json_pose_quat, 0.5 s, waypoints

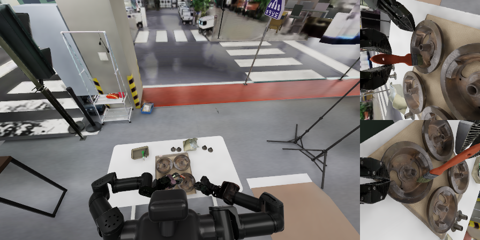R 335 -194 52, 46 54 -70, 77 -64 0, 0. L 370 -72 158, 47 -60 -65, 81 59 4, 22. Camera -67 -39 1278, 69 -4 -73, -5 -100 0
{"right": {"position": [0.335, -0.194, 0.052], "rotation": [0.162, -0.836, -0.393, -0.349], "gripper": 0.000}, "left": {"position": [0.370, -0.072, 0.158], "rotation": [0.379, 0.420, 0.806, -0.172], "gripper": 0.022}}

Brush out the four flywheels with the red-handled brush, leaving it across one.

{"right": {"position": [0.333, -0.195, 0.049], "rotation": [0.163, -0.836, -0.392, -0.346]}, "left": {"position": [0.351, -0.059, 0.137], "rotation": [0.368, 0.421, 0.812, -0.169], "gripper": 0.000}}
